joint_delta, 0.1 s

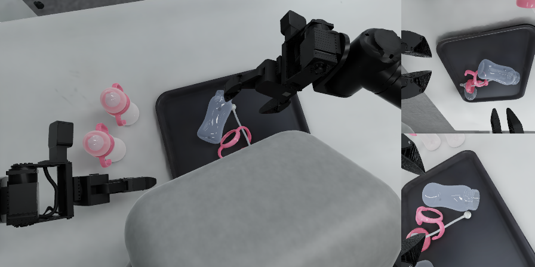R joints -35 -57 46 -119 -166 23 -77, 317 -108 133, -11 42 -90, -35 -86 -37, 92. L joints 72 77 51 -140 136 50 21, 173 142 165, -1 -70 -71, -11 -71 70, 21. Camera 148 25 826, 17 -3 -98, -17 -99 0

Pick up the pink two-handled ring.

R470532538474507401464500 L510550475504528445518499
